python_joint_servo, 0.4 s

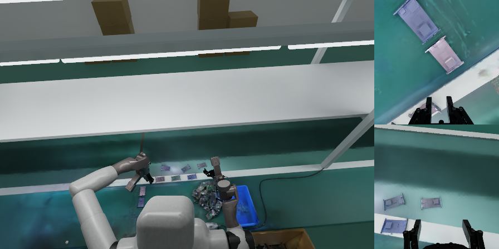R joints -7 13 1 -125 6 60 7, 471 -230 129, 81 13 -57, 16 -99 0, 70. L joints -94 34 114 -80 69 -67 -13, 454 184 58, 2 0 -100, 61 79 1, 24. Camera -121 -63 1201, 68 -3 -73, -7 -100 -3
right.servo_j([-0.125, 0.235, 0.018, -2.180, 0.113, 1.054, 0.126])
right.gripper.move(0.070)
left.servo_j([-1.640, 0.587, 1.996, -1.394, 1.202, -1.169, -0.228])
left.gripper.move(0.024)

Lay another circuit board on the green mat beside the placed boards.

left.servo_j([-1.764, 0.309, 2.256, -1.243, 1.988, -0.814, 0.717])
